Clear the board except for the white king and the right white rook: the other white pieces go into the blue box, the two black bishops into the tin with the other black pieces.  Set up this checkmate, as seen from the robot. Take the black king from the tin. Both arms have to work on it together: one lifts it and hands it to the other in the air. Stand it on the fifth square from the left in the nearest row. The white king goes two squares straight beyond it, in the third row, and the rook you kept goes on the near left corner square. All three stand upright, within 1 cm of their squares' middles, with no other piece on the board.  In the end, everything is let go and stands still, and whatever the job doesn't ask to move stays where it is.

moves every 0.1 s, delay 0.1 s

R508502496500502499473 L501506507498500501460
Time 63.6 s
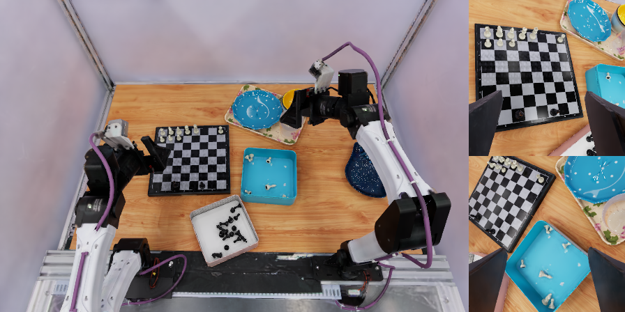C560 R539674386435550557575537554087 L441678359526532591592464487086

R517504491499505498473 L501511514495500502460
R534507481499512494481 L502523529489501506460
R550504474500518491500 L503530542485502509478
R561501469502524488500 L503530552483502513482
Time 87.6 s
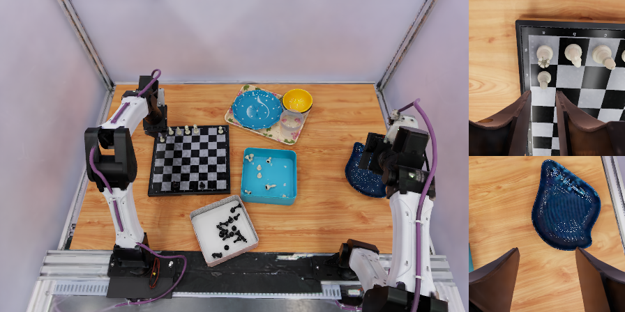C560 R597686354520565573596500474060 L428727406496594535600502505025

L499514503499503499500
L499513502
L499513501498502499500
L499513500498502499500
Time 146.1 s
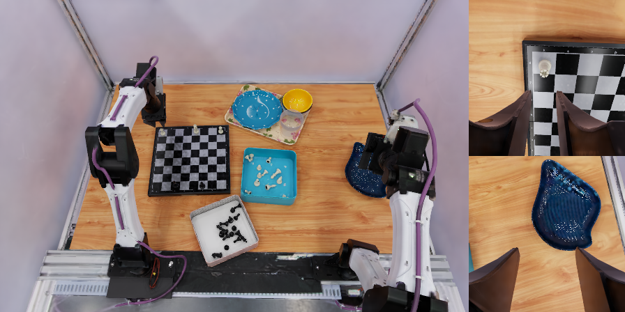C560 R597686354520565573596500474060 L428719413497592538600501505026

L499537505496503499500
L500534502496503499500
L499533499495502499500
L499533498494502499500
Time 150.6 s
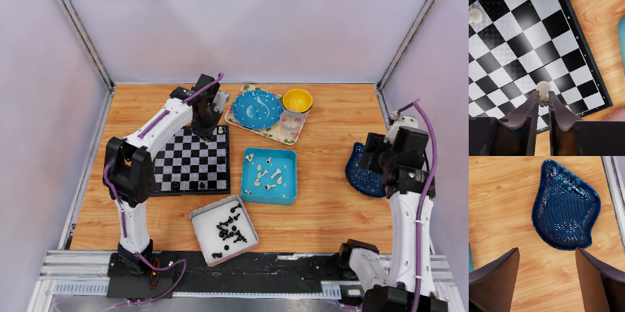C560 R597686354520565573596500474060 L478709388517593532587501451009

L578509457498526501491
L579509460498525501491
L576517464497521502491
L570528465496518504491
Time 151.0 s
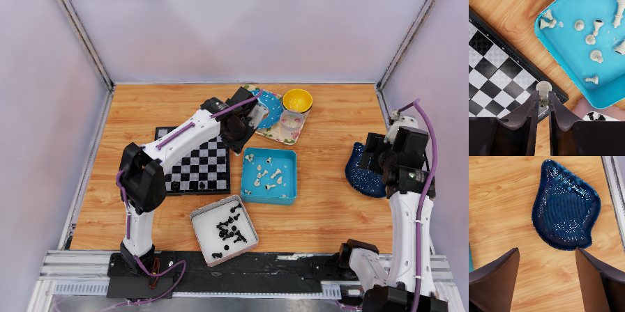C560 R597686354520565573596500474060 L504706375528591529570501429009

L553543470495512505491
L540551475495507505491
L522558486496502505491
L514564496497499503491
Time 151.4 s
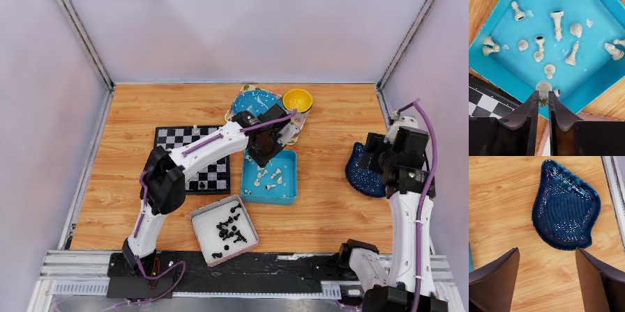C560 R597686354520565573596500474060 L522712365531592523558501418009

L506564500497498503491
L503562500497498503491
L503552500498498502491
L503543500
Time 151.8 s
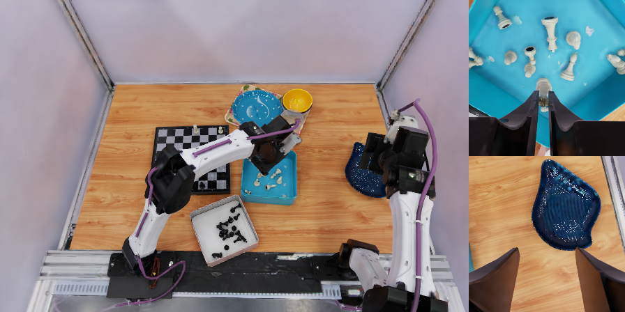C560 R597686354520565573596500474060 L523722364530593522558500418009

L502535500
L501531499498498502491
L500529498497498503491
L498529497497499504491
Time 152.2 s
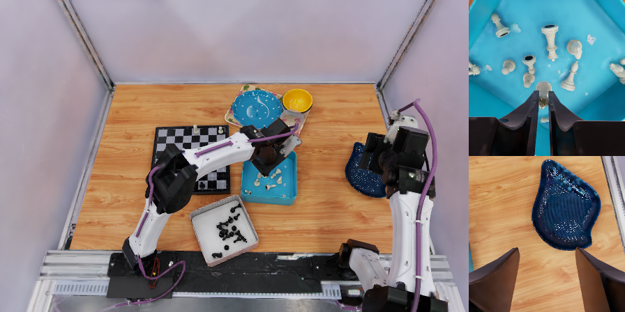C560 R597686354520565573596500474060 L524725365532592523558500419009

L497530496496499505491
L497530496496499505491
L496527496497499504491
L497518496498499503491
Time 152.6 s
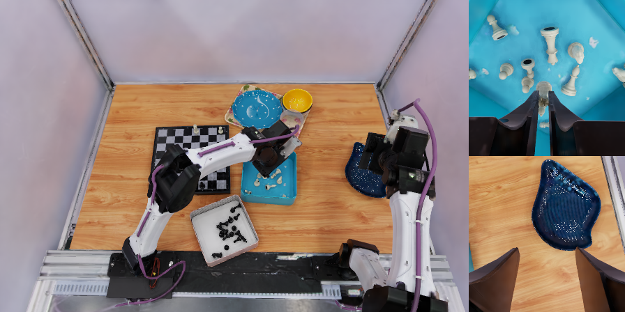C560 R597686354520565573596500474060 L524729365530593522558500419009

L498506498
L503496501
L503495502
L502495501
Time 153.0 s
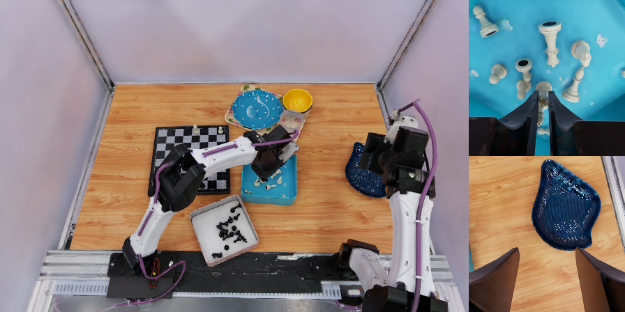C560 R597686354520565573596500474060 L523733364528594520559500419009

L501496501
L501496501
L501496501
L501496501
L501496501
L501496501
L501496501
L501496501
L501496501
L501496501
L501496501
L501497501
L500497500
L500498500
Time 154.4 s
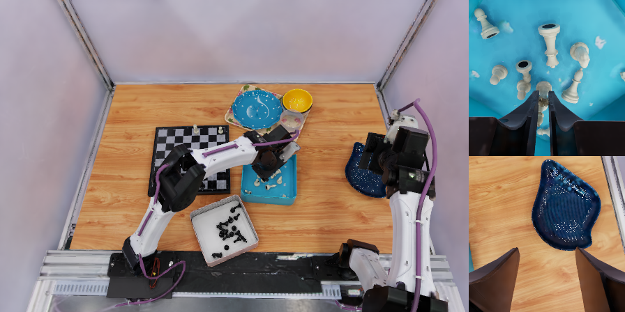C560 R597686354520565573596500474060 L523733364528594521559500419010

hold
L499497500500500500517
L499497500500500500517
L499489499500500500515
L498481499
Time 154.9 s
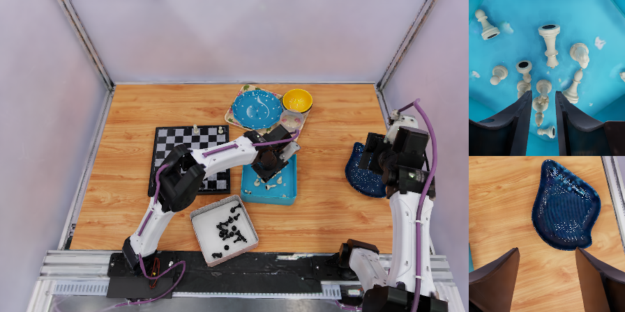C560 R597686354520565573596500474060 L523733364528594521559500419025

L497465498500499500500
L496452498500498500500
L478444494499492501508
L460443490498487502508
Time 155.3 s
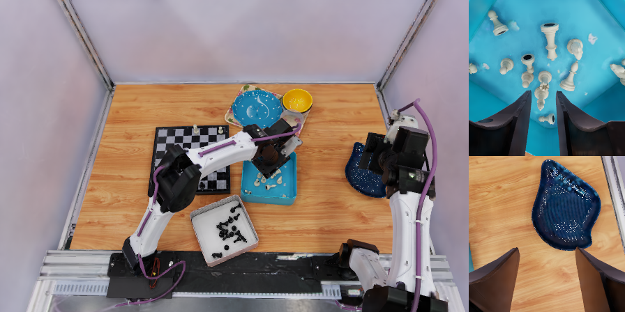C560 R597686354520565573596500474060 L524723365529593522560500420026

L432462484496481504506
L415481482495477505500
L401505484493473506500
L401517487493472506500
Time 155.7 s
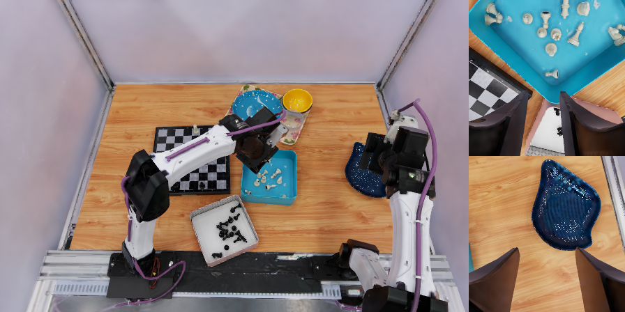C560 R597686354520565573596500474060 L504707360526593526573499431033

L411522489495475505500
L419522491496478504500
L434525495498484502500
L444528499499489501500
